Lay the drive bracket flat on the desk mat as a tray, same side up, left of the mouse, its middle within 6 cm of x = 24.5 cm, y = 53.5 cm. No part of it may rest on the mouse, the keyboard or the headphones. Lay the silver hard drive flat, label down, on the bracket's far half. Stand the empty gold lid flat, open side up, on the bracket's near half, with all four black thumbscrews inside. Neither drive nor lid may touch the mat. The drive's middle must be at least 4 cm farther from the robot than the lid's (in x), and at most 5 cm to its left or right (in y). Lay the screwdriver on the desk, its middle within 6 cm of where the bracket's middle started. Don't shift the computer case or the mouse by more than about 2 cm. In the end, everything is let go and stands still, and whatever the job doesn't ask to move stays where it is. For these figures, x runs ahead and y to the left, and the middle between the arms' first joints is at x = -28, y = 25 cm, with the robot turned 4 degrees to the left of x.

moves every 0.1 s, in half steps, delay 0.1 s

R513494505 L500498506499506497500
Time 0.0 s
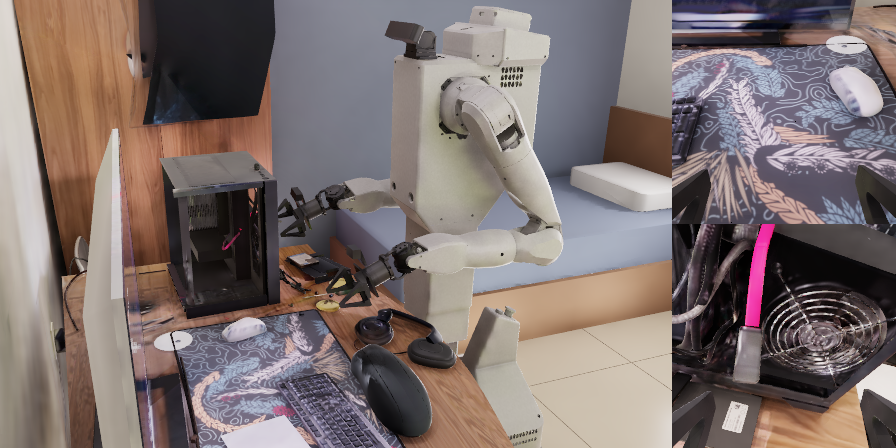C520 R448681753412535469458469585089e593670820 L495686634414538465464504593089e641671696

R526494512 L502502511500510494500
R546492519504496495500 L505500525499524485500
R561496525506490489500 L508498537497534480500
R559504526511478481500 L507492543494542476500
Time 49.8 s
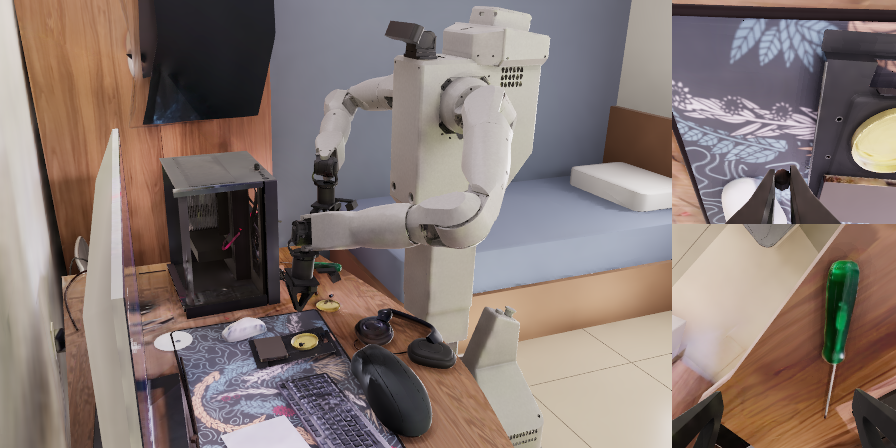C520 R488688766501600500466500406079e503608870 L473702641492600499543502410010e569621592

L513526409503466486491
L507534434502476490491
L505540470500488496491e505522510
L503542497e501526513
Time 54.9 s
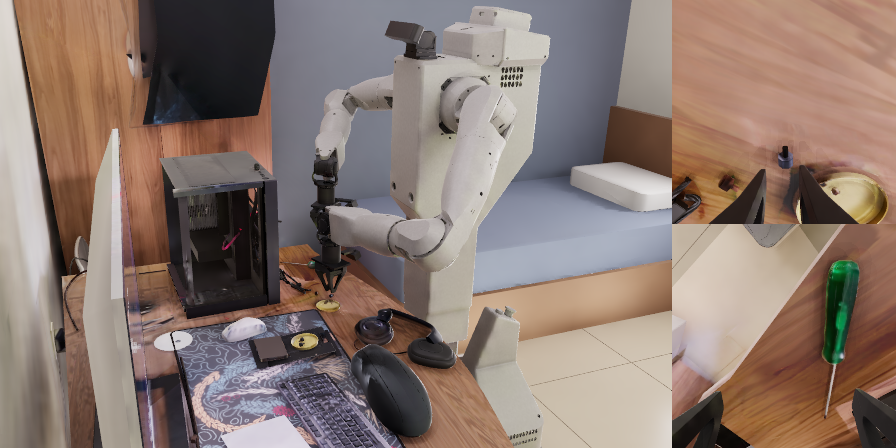C520 R488688766501600500466500406079e503608870 L493715699499600499567500426020e557644613

L503520503
L501508503501500498479e494496500
L501504503500500500479e492494499
L504502501501500498492
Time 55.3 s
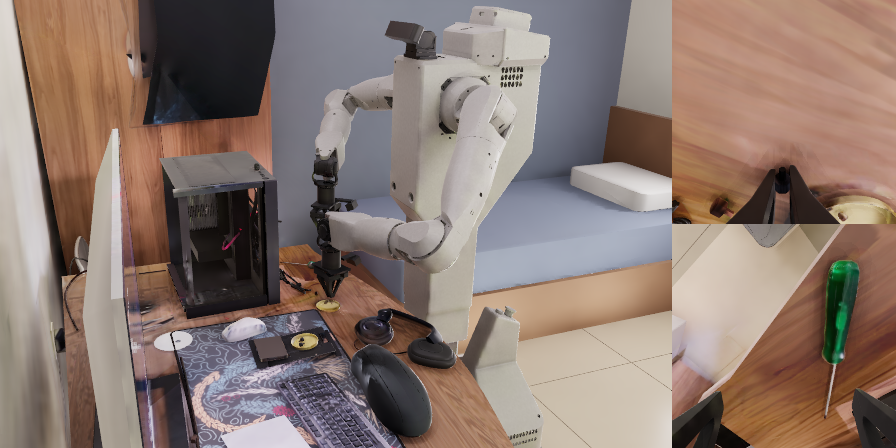C520 R488688766501600500466500406079e503608870 L493717699499600499567500425009e557645614

L500500500500500500492
L502500501500500500492
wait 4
L502490501
L500478500
L501450498
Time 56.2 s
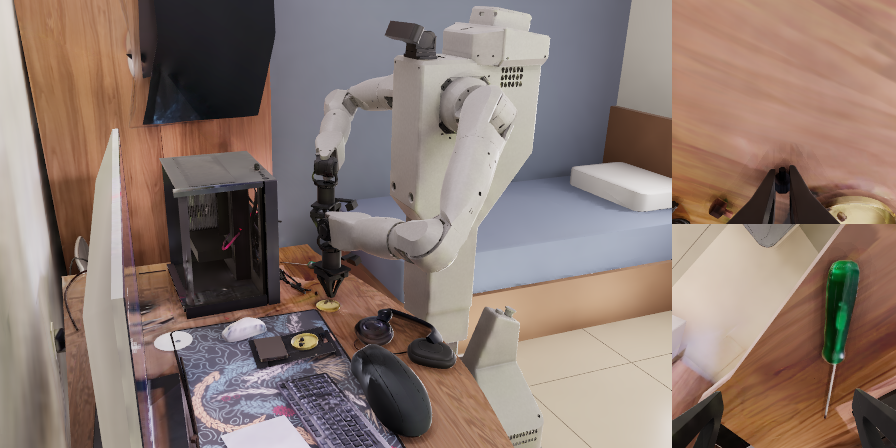C520 R488688766501600500466500406079e503608870 L494716700500600500566500425009e556643613

L498428495
L488424470
L483434447
L482458404e523442443
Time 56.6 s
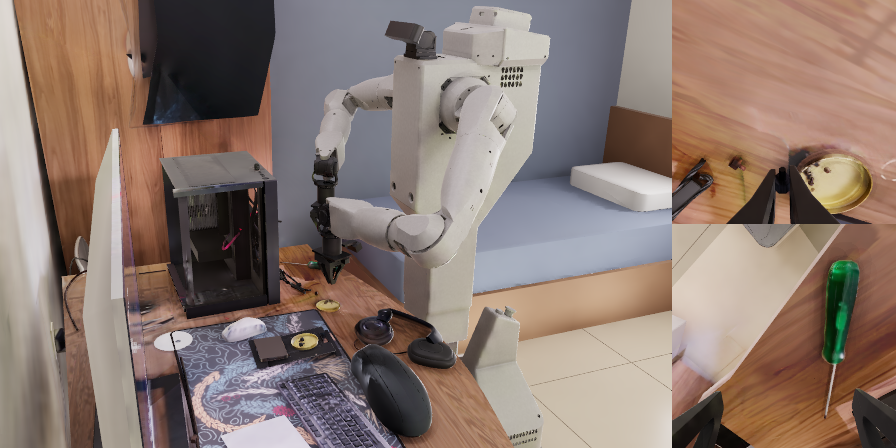C520 R488688766501600500466500406079e503608870 L493703697499600501566501425009e557638608

L481478378e539440435
L474490358496494500492
L473496355496490499492
L477502359498488499492
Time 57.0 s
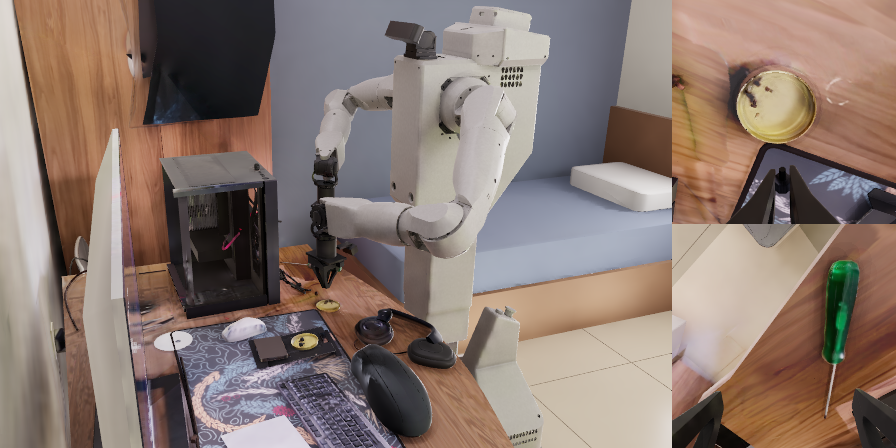C520 R488688766501600500466500406079e503608870 L489700673500600500567500426009e565628598

L477504359500486500492
L476502357498486499492
L476502357498486499492
L475504365497486501492
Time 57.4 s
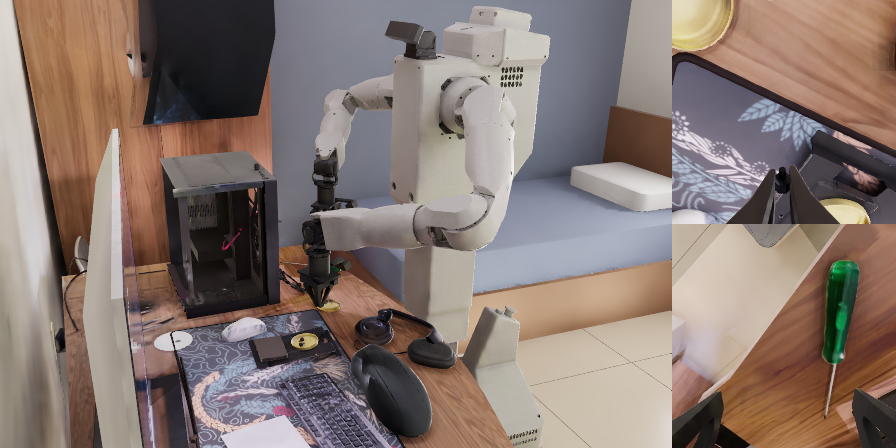C520 R488688766501600500466500406079e503608870 L485702646501600500573500432009e573622591

L478508370497486501492e533490487
L484520400498490499492e523502496
L492536429500492500492
L504548465
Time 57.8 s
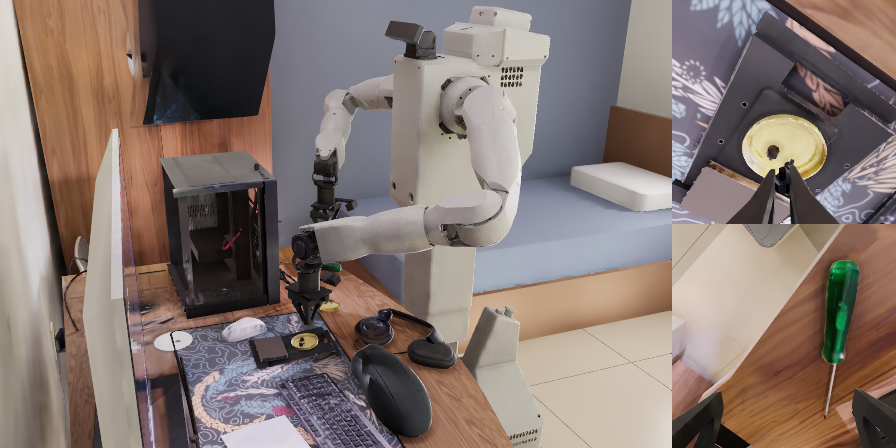C520 R488688766501600500466500406079e503608870 L479704624499600499579500438009e578620589

L506548489
L502530501
L498516506
L497504501
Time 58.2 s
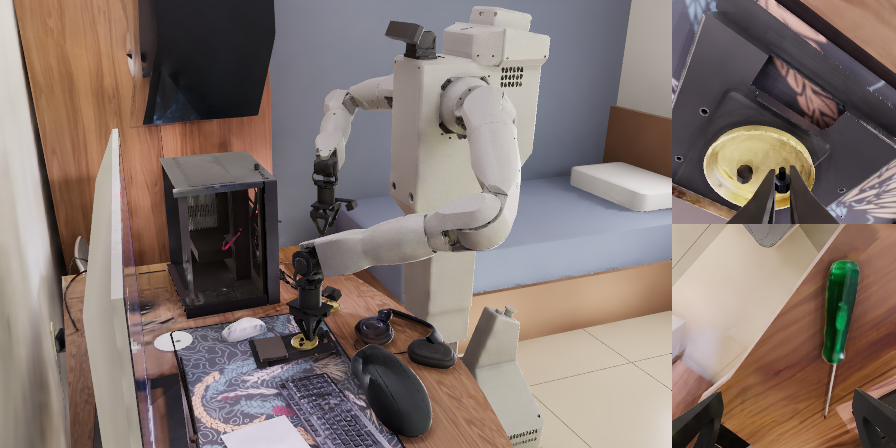C520 R488688766501600500466500406079e503608870 L481711624500600499579500438009e578622590

hold
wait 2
L498500499500502500514
L498500499500500500506
hold
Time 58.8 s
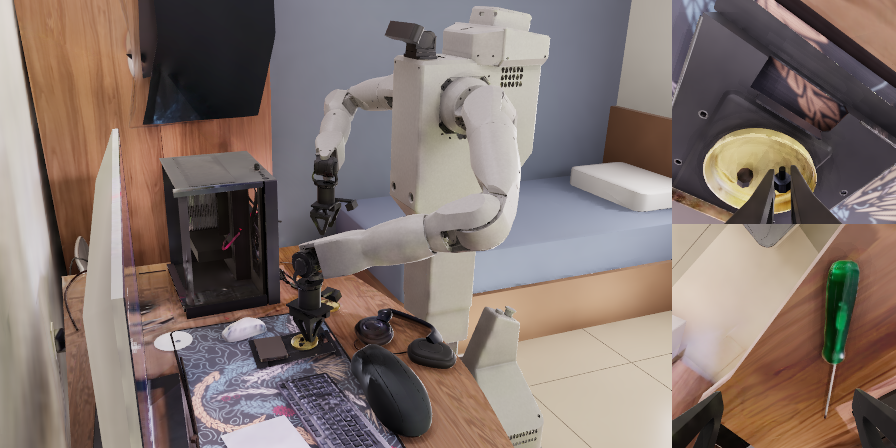C520 R488688766501600500466500406079e503608870 L481711623500600499578500438017e578622590

hold
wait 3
L500490500
L500478500
L500462517500494500500
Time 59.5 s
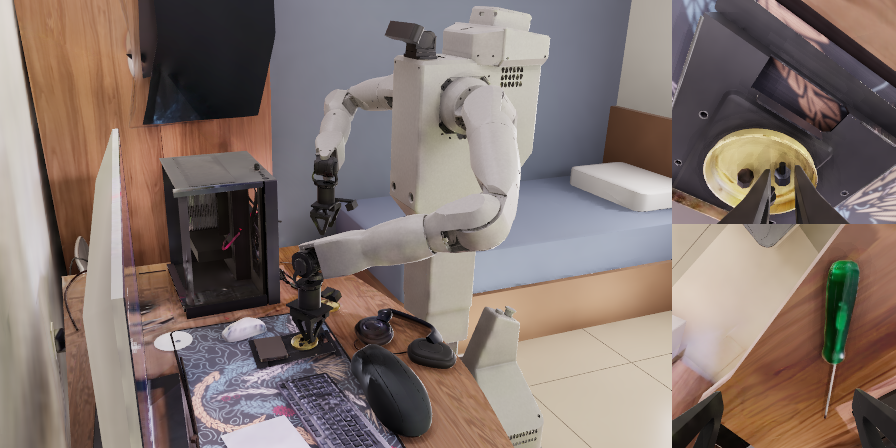C520 R488688766501600500466500406079e503608870 L481711624501600499578499438015e578622590

L499450536500488500500
L497458571501478503500
L499470600501470503500
L504486627502466501505
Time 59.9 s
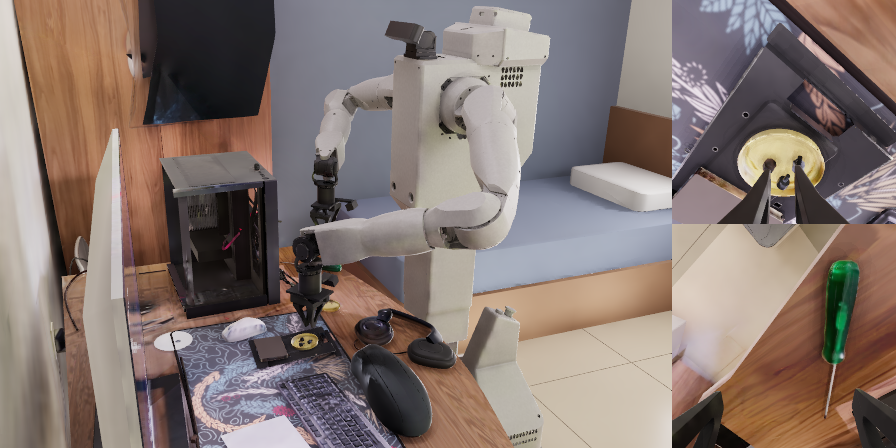C520 R488688766501600500466500406079e503608870 L480702633499600498588500453015e576623592

L508496646503464499505
L507498648503464499506e459560549
L504496644503464499500e457560552
L505496643504464501500
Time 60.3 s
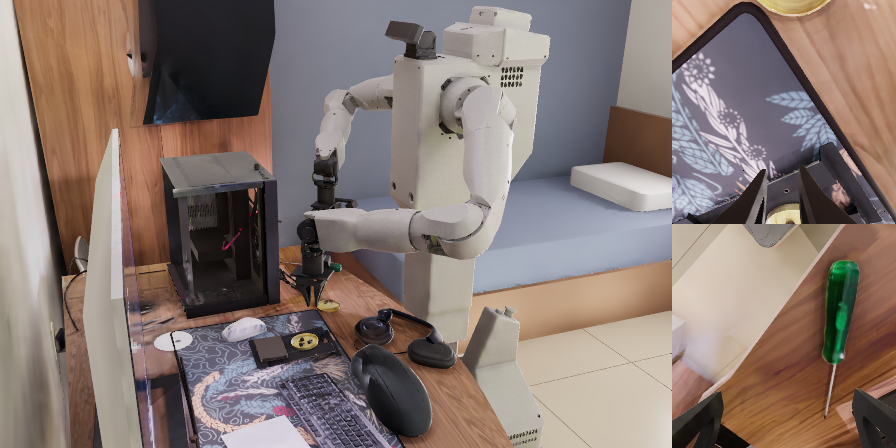C520 R488688766501600500466500406079e503608870 L481701661500600498598500481021e568632599

L507496641502466501500
L504498640502474501500
L505502643503482499500
L503510629503492499500
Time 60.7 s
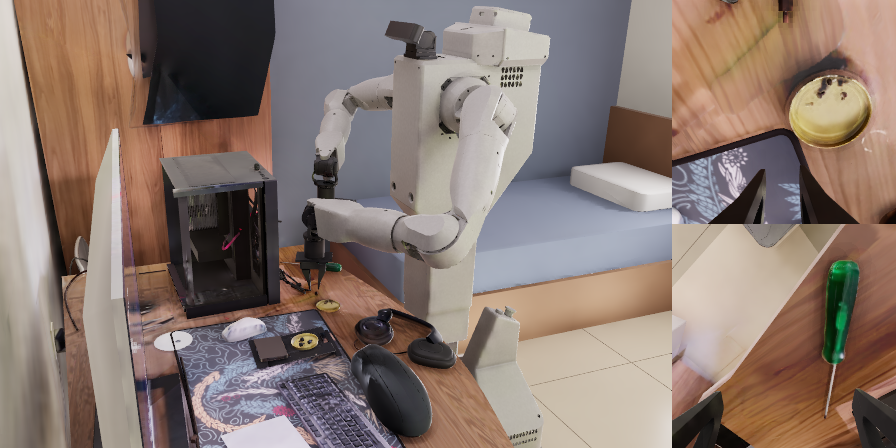C520 R488688766501600500466500406079e503608870 L482701687500600499600500503021e558641610

L503516614
L498526574
L501536543
L501534513
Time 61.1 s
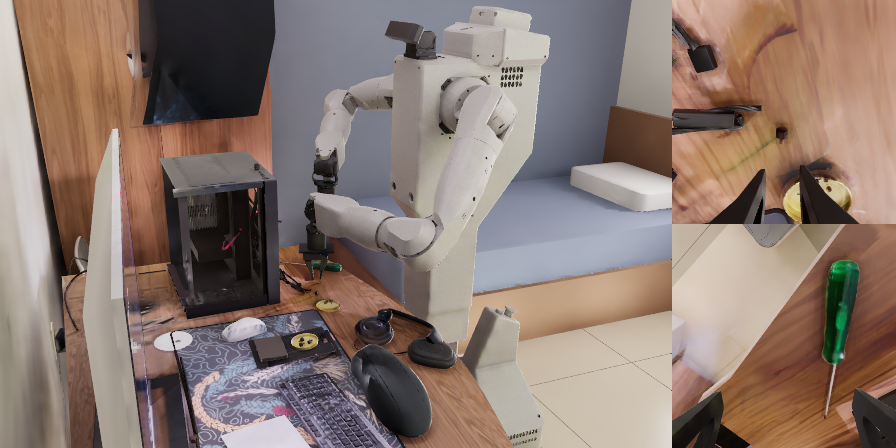C520 R488688766501600500466500406079e503608870 L482706705500600500600500502021e551647620

L501526503e518524515
L500512500e514516509
L504506501
L504502501
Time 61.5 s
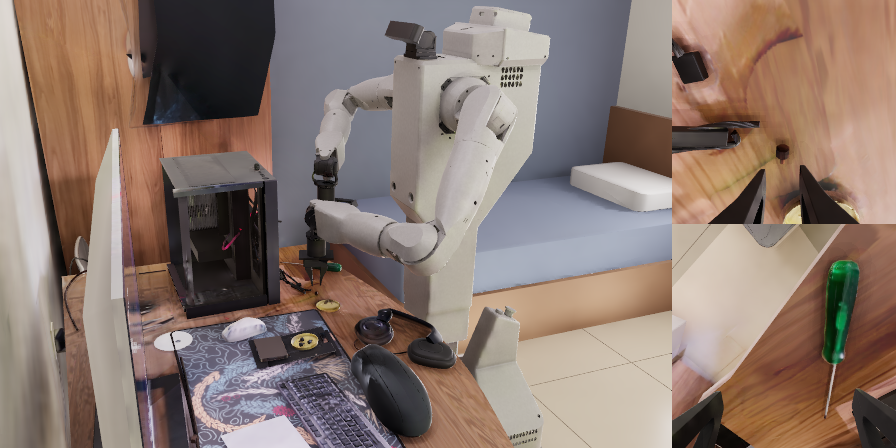C520 R488688766501600500466500406079e503608870 L483710704500600500600500503021e553650623

L499498502
hold
L498508499
L497520497
L498532495
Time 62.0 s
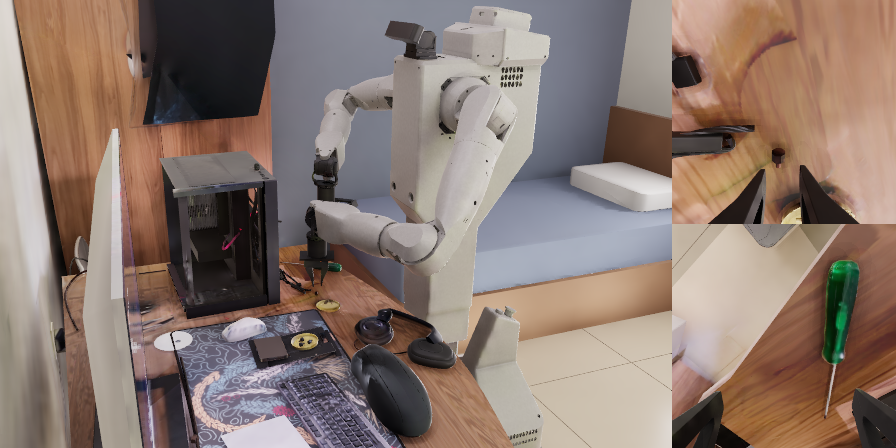C520 R488688766501600500466500406079e503608870 L482711704500600499600500502021e554651623

L501540496
L504532501e523526519
L502520501e523526519
L503510503500500500479
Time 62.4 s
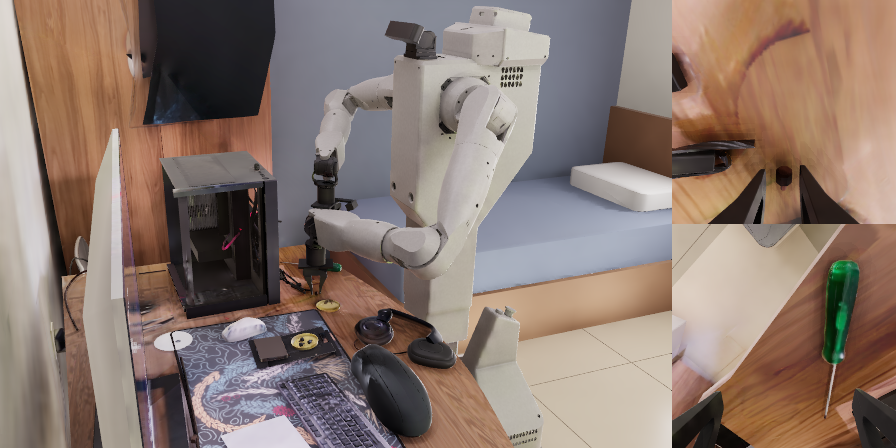C520 R488688766501600500466500406079e503608870 L481716703499600500600501503021e556654625

L508508503500500500479
L503502499500500500492
L501502498500500500492
L501502498500500500492
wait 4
L500488500
L500476500
L498450499
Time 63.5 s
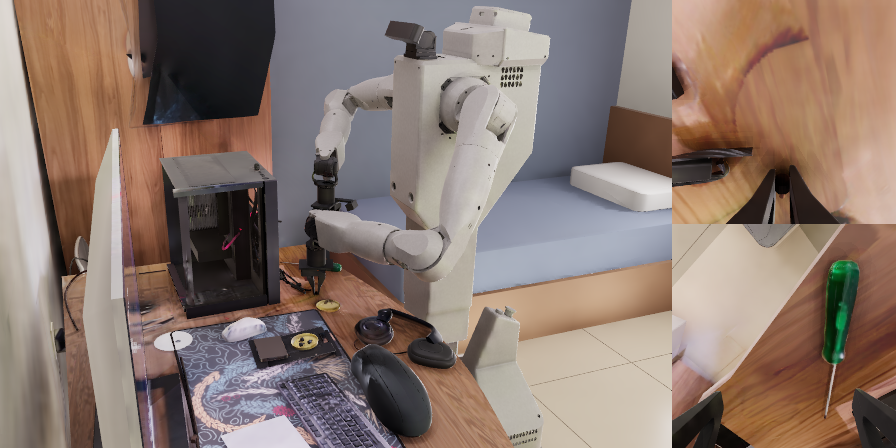C520 R488688766501600500466500406079e503608870 L483716704501600500600499503009e557654625

L494428493
L490424469
L486432446
L490458407
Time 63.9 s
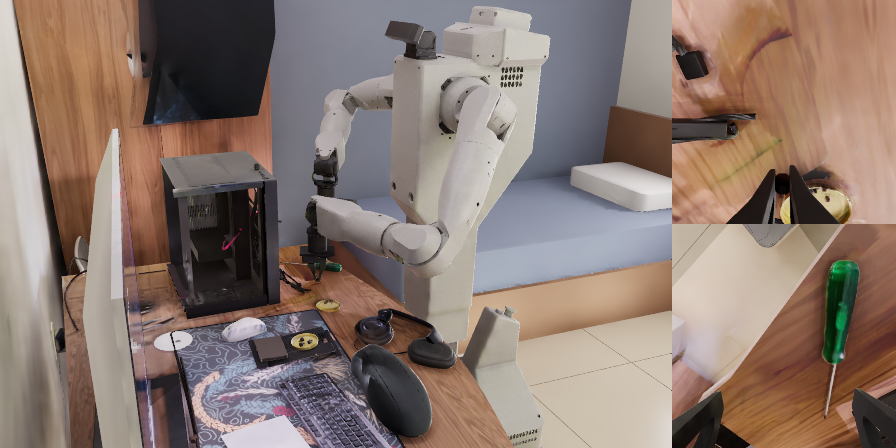C520 R488688766501600500466500406079e503608870 L482703701500600501600500502009e556649620

L493478380497502501492
L496494362498506499492
L499502359498512499492
L498506361498518499492
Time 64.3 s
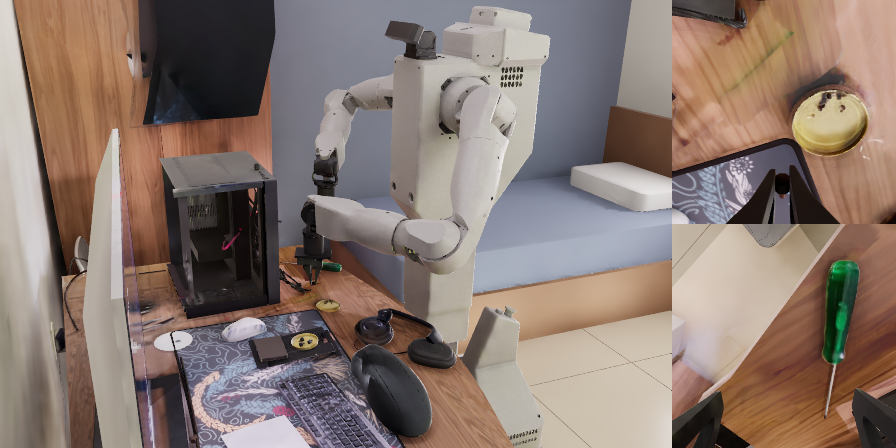C520 R488688766501600500466500406079e503608870 L481699677500600501600501495009e564642608

L496508360498522499492
L496508360498522499492
L495504357497522501492
L495506364498522499492
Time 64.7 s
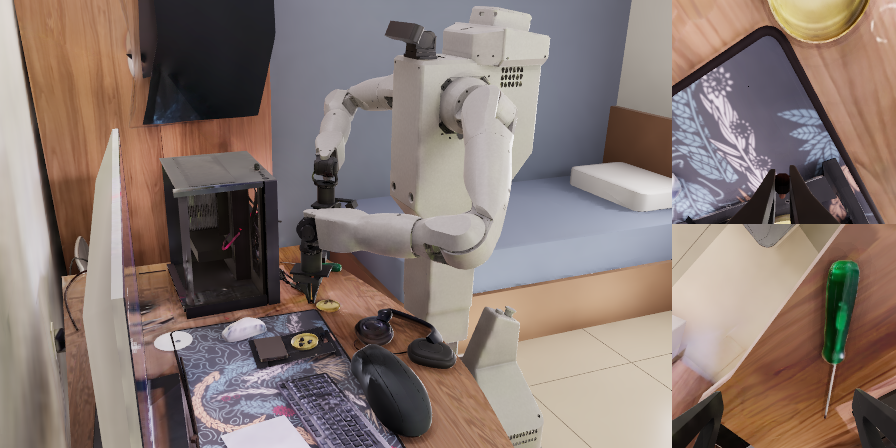C520 R488688766501600500466500406079e503608870 L481702652500600501597500476009e574635599

L492506367498522499492
L491518397497516501492
L494528425497510501492
L498536461
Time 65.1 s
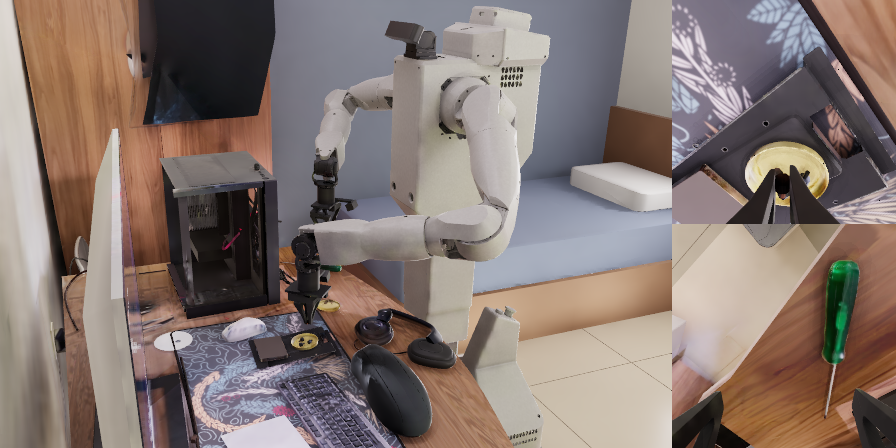C520 R488688766501600500466500406079e503608870 L479705630500600499593500464009e579630594

L499540487
L502530501
L500518506
L497506503
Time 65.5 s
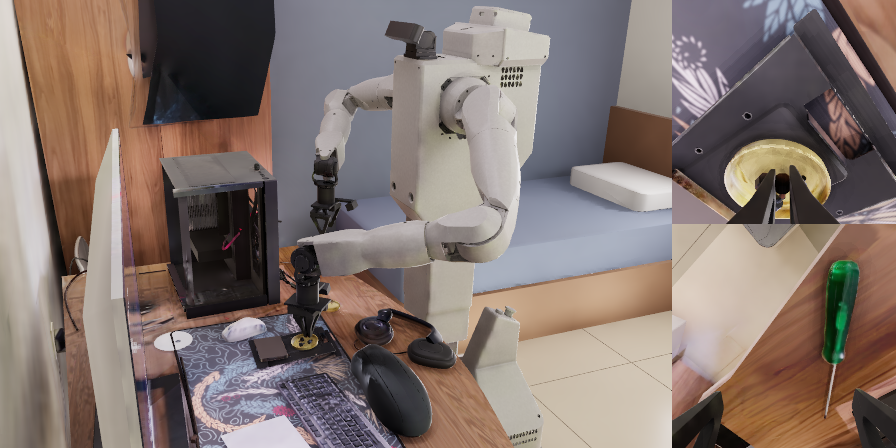C520 R488688766501600500466500406079e503608870 L480711629501600499593499464009e579630595

L496502500
L496500499
L494498498
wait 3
L500500500500500500514
L501500498500500500506
hold
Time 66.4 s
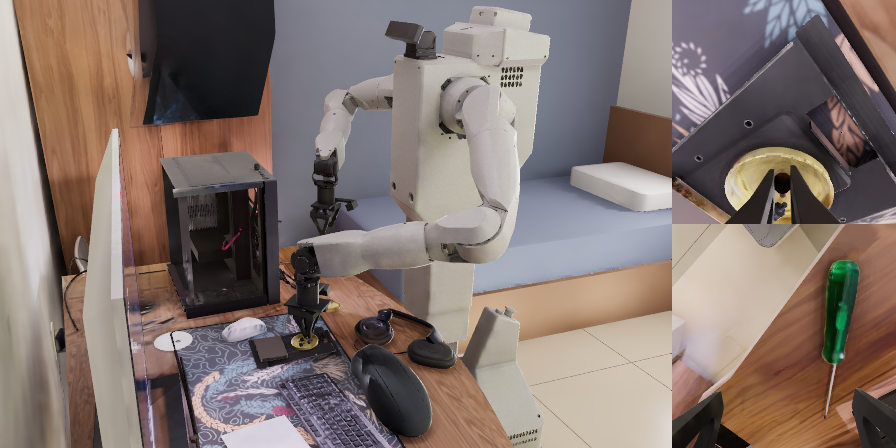C520 R488688766501600500466500406079e503608870 L479711629500600499593499464016e579631595

hold
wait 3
L500490500
L500482500
L502460501
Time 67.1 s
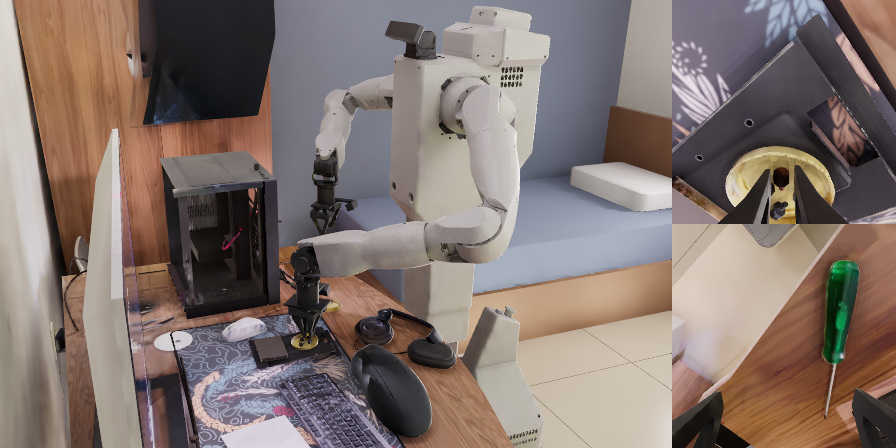C520 R488688766501600500466500406079e503608870 L479710629500600499593500463015e579630594

L506442500
L521424491499500502528
L534416483499500502528
L560416475500500500540
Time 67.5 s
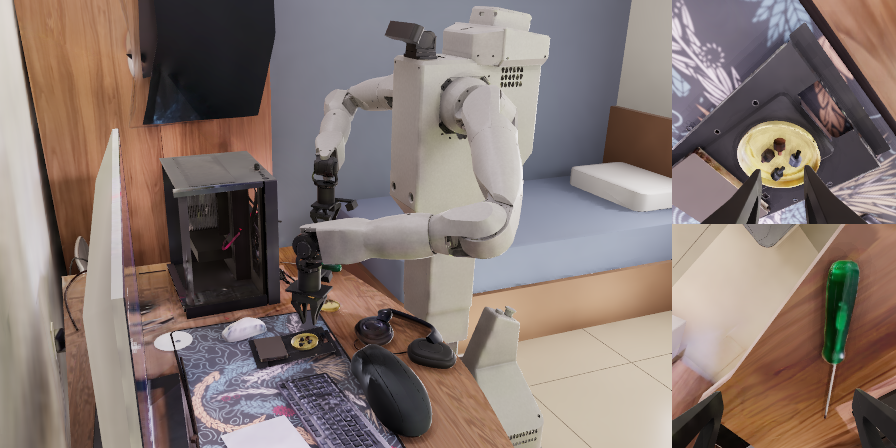C520 R488688766501600500466500406079e503608870 L482697629499600500593500463040e583624591

L573418470500498500529
L576428468499498497527
L569438470499500497514
L550458480499500497507
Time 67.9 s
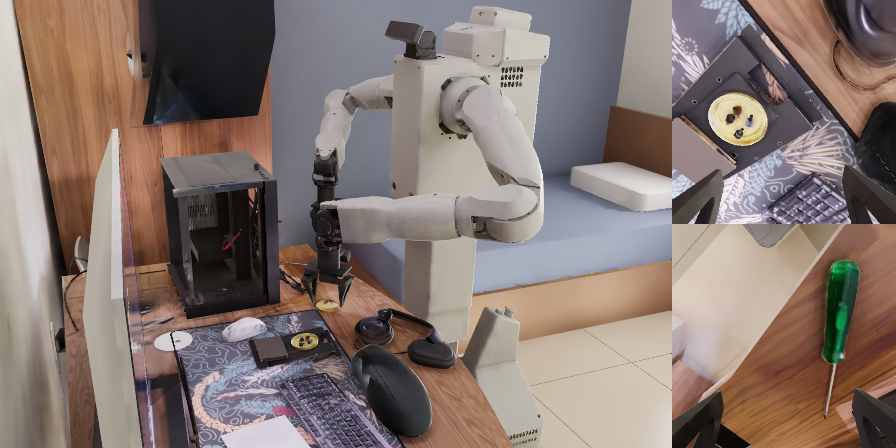C520 R488688766501600500466500406079e503608870 L495682623499600499593500464078e594614585

L536472490
L518486498
L508494501
L504498501
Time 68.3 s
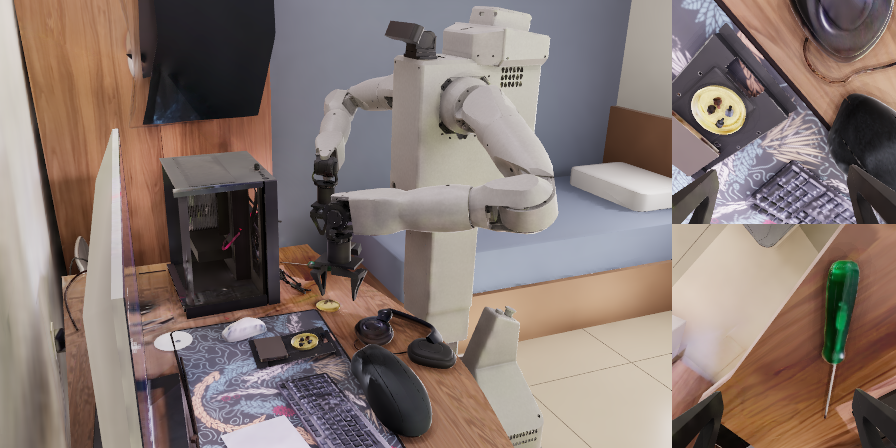C520 R488688766501600500466500406079e503608870 L499679622500600499593500463079e599610583

L503500503
hold
L503498503
hold
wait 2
